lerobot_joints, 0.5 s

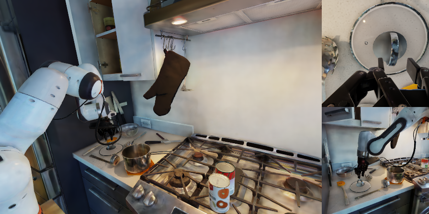R joints 1 40 38 -102 -38 141 26, 566 404 99, 14 10 -99, -54 84 1, 40. Camera -9 -575 573, 75 61 -25, 61 -79 -9
{"j1.pos": 1.1, "j2.pos": 39.7, "j3.pos": 38.3, "j4.pos": -102.0, "j5.pos": -38.0, "j6.pos": 141.0, "j7.pos": 25.7, "grip.pos": 46}

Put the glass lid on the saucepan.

{"j1.pos": 1.7, "j2.pos": 40.3, "j3.pos": 37.8, "j4.pos": -101.4, "j5.pos": -38.8, "j6.pos": 140.9, "j7.pos": 27.0, "grip.pos": 46}
